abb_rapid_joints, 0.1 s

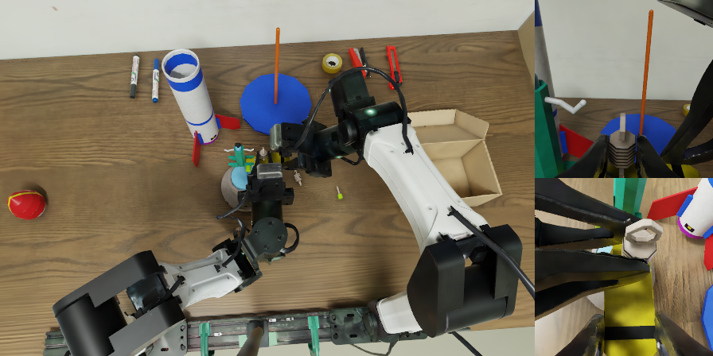R joints 11 95 75 -52 -43 -75, 329 -73 185, 8 71 -70, 100 -1 10, 29. L joints -62 103 40 64 -61 -1, 324 -32 205, 100 -1 1, -1 -100 0, 14. Camera 54 -25 835, 34 -2 -94, -7 -100 0
T_ROB_R: MoveAbsJ [10.9,95.0,74.8,-52.3,-42.8,-75.2], vmax, fine, tool0;
T_ROB_R: g_MoveTo 29.1;
T_ROB_L: MoveAbsJ [-62.3,103.4,40.4,63.7,-60.8,-1.0], vmax, fine, tool0;
T_ROB_L: g_MoveTo 13.9;

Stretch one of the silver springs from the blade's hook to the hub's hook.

T_ROB_R: g_MoveTo 17.9;
T_ROB_L: MoveAbsJ [-62.4,103.5,40.0,63.9,-61.1,-0.7], vmax, fine, tool0;
T_ROB_L: g_MoveTo 0.0;
